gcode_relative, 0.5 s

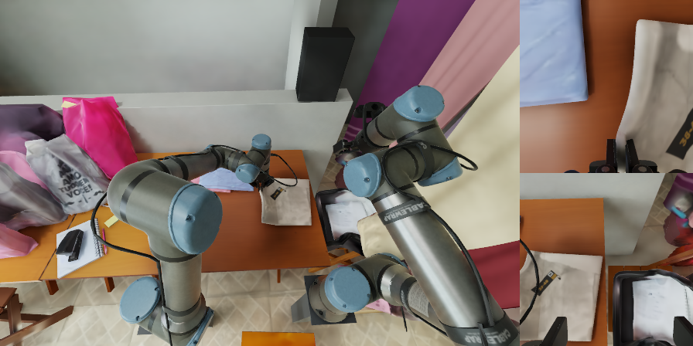R 371 -364 409, 43 0 -90, -1 -100 -1, 88. L 469 -65 75, 0 0 -100, -3 -100 0, 9. Camera -101 -34 919, 62 -3 -78, -4 -100 0

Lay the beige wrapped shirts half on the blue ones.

T1 G91 G1 X0.0 Y0.0 Z0.0 A0.0 B0.0 C0.0 S87.6
T2 G91 G1 X106.6 Y41.9 Z19.7 A-0.1 B0.0 C1.2 S0.0
